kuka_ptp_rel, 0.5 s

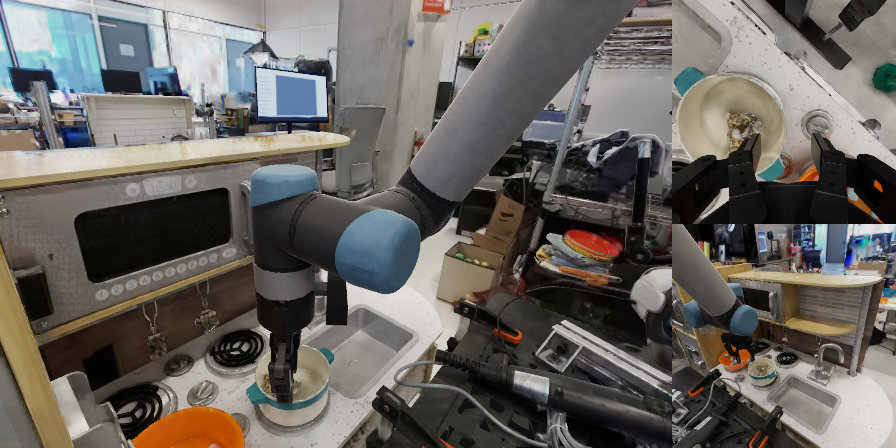R joints -177 -57 118 -151 -90 141, 514 164 191, 0 0 -100, -68 74 0, 45. Camera 234 393 572, 61 -70 -37, -74 -67 5

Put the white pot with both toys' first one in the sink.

PTP_REL {A1 0.06, A2 2.67, A3 -0.22, A4 -2.54, A5 0.00, A6 1.15}
GRIP(29.6)
